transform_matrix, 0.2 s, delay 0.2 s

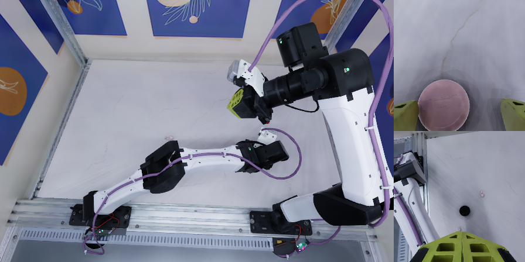R 194 -104 392, 9 76 -65, 99 -16 -5, 0. L 257 -258 32, 60 -32 -73, -45 -89 2, 72. Camera -132 -38 836, 50 3 -86, 4 -100 -1
right matrix: 0.144 0.985 0.094 0.194 0.631 -0.165 0.758 -0.104 0.762 -0.050 -0.645 0.392; gripper: 0.000
left matrix: 0.659 -0.455 0.599 0.257 -0.325 -0.890 -0.319 -0.258 0.679 0.015 -0.734 0.032; gripper: 0.072

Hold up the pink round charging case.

right matrix: 0.145 0.985 0.094 0.194 0.632 -0.165 0.757 -0.104 0.761 -0.050 -0.647 0.392
left matrix: 0.674 -0.462 0.576 0.262 -0.356 -0.887 -0.295 -0.247 0.647 -0.007 -0.763 0.016
